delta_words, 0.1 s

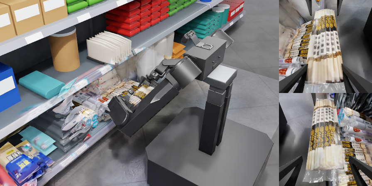R 36 1126 1682, -63 58 -51, -76 -34 55, 96. L -75 1128 1525, 29 58 76, 76 34 -55, 68. Base. Camera 1325, 0 56 83, 100 0 0

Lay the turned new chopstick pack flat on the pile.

R left 2 near 5 tipaway 0 open 1 L right 0 tipaway 0 close 41 B500500500
